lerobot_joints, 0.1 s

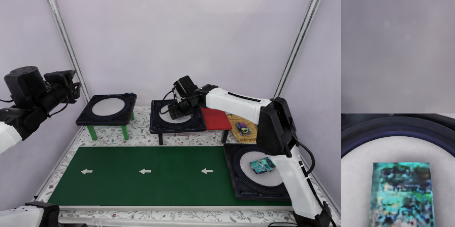R joints 43 130 120 -38 12 13, 464 -18 173, 63 29 -73, 42 -91 1, 78. L joints -9 57 56 -1 -6 -91, 359 354 404, 100 -7 -2, 2 0 100, 41. Camera -200 -4 667, 80 3 -60, 2 -100 -2
{"right_j1.pos": 42.5, "right_j2.pos": 130.1, "right_j3.pos": 119.9, "right_j4.pos": -38.2, "right_j5.pos": 11.9, "right_j6.pos": 12.7, "right_grip.pos": 89, "left_j1.pos": -8.9, "left_j2.pos": 57.3, "left_j3.pos": 56.4, "left_j4.pos": -0.6, "left_j5.pos": -5.5, "left_j6.pos": -90.7, "left_grip.pos": 47}

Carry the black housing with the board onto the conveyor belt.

{"right_j1.pos": 44.0, "right_j2.pos": 123.6, "right_j3.pos": 119.0, "right_j4.pos": -41.8, "right_j5.pos": 14.4, "right_j6.pos": 11.8, "right_grip.pos": 89, "left_j1.pos": -8.9, "left_j2.pos": 57.3, "left_j3.pos": 56.4, "left_j4.pos": -0.6, "left_j5.pos": -5.5, "left_j6.pos": -90.7, "left_grip.pos": 47}
